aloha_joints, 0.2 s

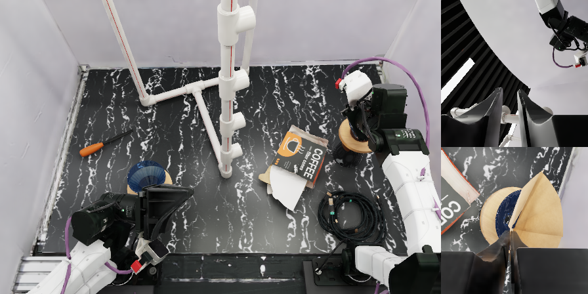R joints 0 66 62 -35 0 -31, 334 -321 242, 78 -1 -63, 32 -85 41, 0. L joints -28 33 12 68 68 81, 77 104 360, -21 -93 28, 51 -35 -78, 17. Camera -171 20 976, 50 2 -86, 1 -100 -2
[-0.491, 0.577, 0.204, 1.182, 1.192, 1.408, 0.19, 0.000, 1.160, 1.083, -0.615, 0.001, -0.534, 0.00]

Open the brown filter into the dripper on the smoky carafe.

[-0.491, 0.577, 0.204, 1.182, 1.192, 1.408, 0.20, 0.019, 1.176, 1.039, -0.582, 0.001, -0.585, 0.00]
